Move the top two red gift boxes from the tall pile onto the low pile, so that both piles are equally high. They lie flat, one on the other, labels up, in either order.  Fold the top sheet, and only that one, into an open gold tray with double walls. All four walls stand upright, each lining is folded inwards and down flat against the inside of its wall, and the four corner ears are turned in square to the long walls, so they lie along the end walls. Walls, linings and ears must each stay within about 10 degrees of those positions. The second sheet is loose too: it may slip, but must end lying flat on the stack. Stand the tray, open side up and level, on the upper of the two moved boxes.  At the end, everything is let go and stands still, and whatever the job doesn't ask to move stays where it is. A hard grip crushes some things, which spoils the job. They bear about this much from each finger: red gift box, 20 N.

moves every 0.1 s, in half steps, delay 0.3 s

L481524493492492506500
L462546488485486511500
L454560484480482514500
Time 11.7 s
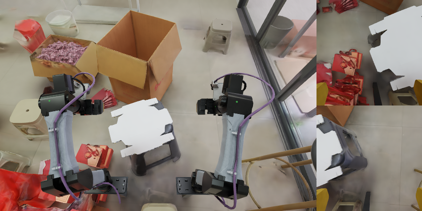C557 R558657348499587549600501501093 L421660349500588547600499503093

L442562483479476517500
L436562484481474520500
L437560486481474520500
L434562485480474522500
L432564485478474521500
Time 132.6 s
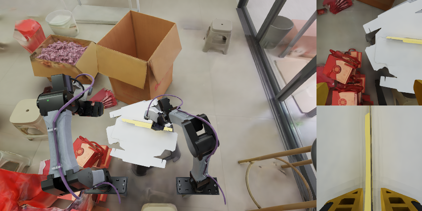C557 R489728361446583511522501597015 L422660348504589545600499493092

R498478500502498500511
R498458500502500500511
R498436485508500500514
R495422470513500497508
R492444442523500491512
R497482421528504486508
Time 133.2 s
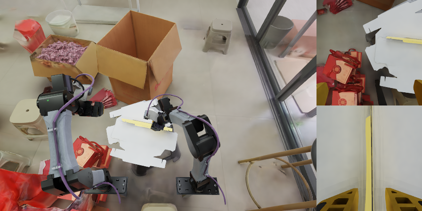C557 R489724360444582513522500598029 L422660348504589545600499493092

R505516429523506483505
R505518448531510485509
R501504463540514487509
R500498469542514490505
R496490468546514491509
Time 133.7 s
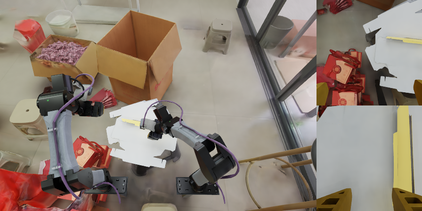C557 R486717343446581521516485598044 L422660348504589545600499493092

R497490472548518491508
R500494475543518492500
R501490473545520495509
R501488473549522496509
R502486476544520497505
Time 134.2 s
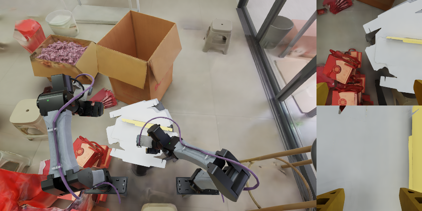C557 R483718329448578535511465593056 L422660348504589545600499493092

R502484474546522497508
R503480472550526498508
R504482476546524499505
R504490474549526500508
R509498482550528498508
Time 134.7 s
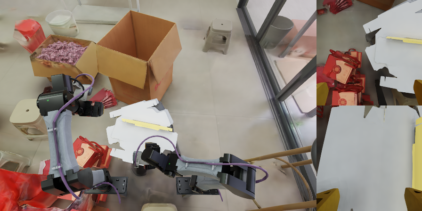C557 R480719313451570552505443582071 L422660348504589545600499493092

R509504482548526498500
R511508499543526503500
R509506513537526507500
R506508516533522508500
R505506514531518508500
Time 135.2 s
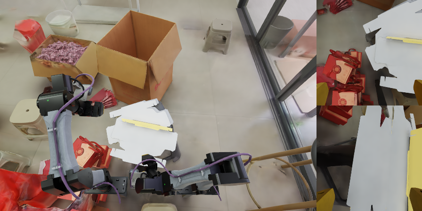C557 R479721302453560565502428569079 L422660348504589545600499493092

R505504514527516509500
R505502512525514506500
R505502512523512506500
R507502512524512504500
R507502512524512504500
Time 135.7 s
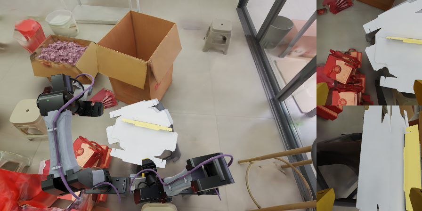C557 R479726300456552574505420559079 L422660348504589545600499493092

R507500512522512503500
R505494514519510505500
R504490516517510506500
R502486515517510506500
R506488516516510504500
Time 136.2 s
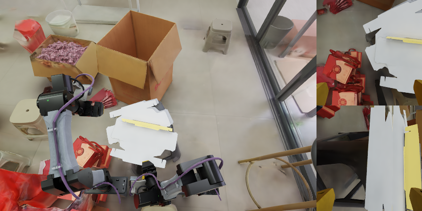C557 R479729299457549576505417556079 L422660348504589545600499493092

R508490517516510502500
R506490516516508502500
R505490514514508501500
R504488509512506503500
R502488507508504502500
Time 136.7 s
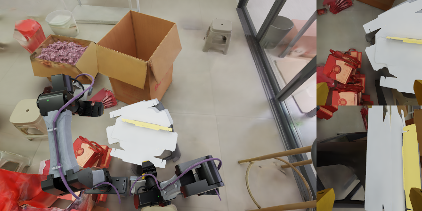C557 R479729300458547578507416554079 L422660348504589545600499493092

R499492504506502501500
R498496501
hold
hold
hold
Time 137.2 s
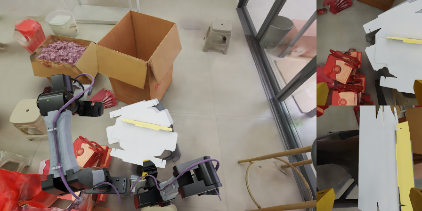C557 R480727301460542581509413549079 L422660348504589545600499493092

hold
hold
hold
hold
R500500502
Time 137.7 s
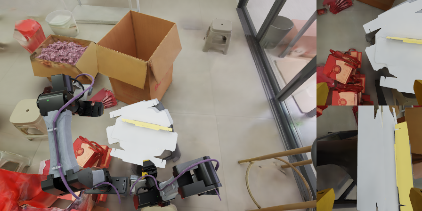C557 R479727301460541582509413549079 L422660348504589545600499493092

R500498506498502500500
R496502517
R490508531
R480520548
R475532558
R481532541497494497500
R477526533496492499500
R472518528495490503500
R476522531496492501500
